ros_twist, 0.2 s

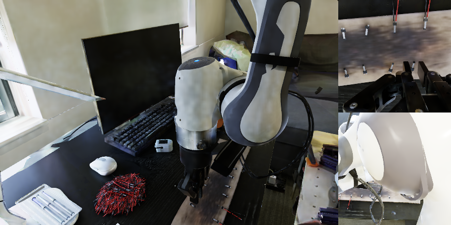R 357 210 42, -1 0 -100, 1 100 0, 17. Camera 158 611 497, 50 -75 -44, -84 -54 -5

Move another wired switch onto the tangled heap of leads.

twist: {linear: {x: -0.002, y: -0.098, z: 0.059}, angular: {x: 0.00, y: -0.01, z: -0.09}}
gripper: {position: 0.017}
